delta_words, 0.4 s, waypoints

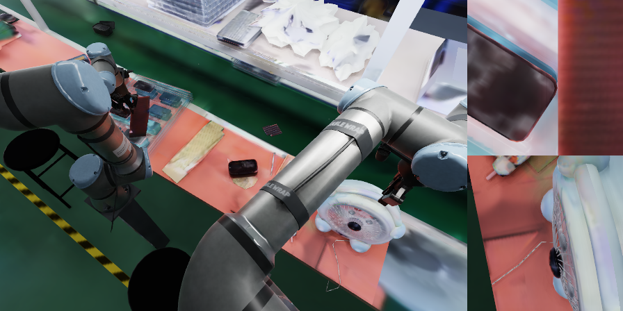R 388 591 256, -6 100 -7, 66 9 74, 28. L -491 834 791, 0 100 -1, 99 0 15, 28. Camera 944, -1 84 55, 100 1 0

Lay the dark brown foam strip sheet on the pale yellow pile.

R right 0 open 1 L right 1 down 27 tipaway 0 open 1
